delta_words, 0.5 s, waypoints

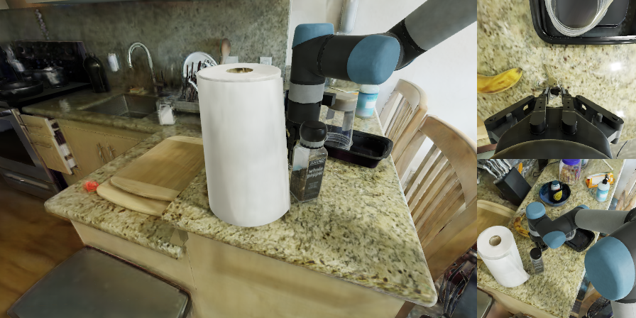R 148 317 520, 0 100 -1, 78 -1 -62, 24. Camera 355, -1 52 85, 100 3 0

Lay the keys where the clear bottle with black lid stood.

R right 73 up 47 near 48 tipaway 0 close 24
